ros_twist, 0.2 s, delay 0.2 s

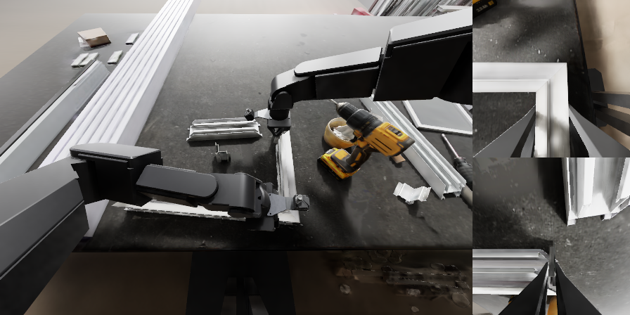R 559 -122 59, -3 -13 -99, 99 -11 -1, 9. L 286 -78 59, -7 -55 -83, -100 10 1, 37. Base. Camera 218 23 481, 50 0 -87, -1 -100 0

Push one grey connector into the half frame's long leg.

right_twist: {linear: {x: -0.005, y: -0.009, z: -0.003}, angular: {x: -0.04, y: 0.01, z: 0.03}}
right_gripper: {position: 0.024}
left_twist: {linear: {x: 0.000, y: 0.000, z: 0.000}, angular: {x: 0.00, y: 0.00, z: 0.00}}
left_gripper: {position: 0.028}
cmd_vel: {linear: {x: 0.000, y: 0.000}, angular: {z: 0.00}}
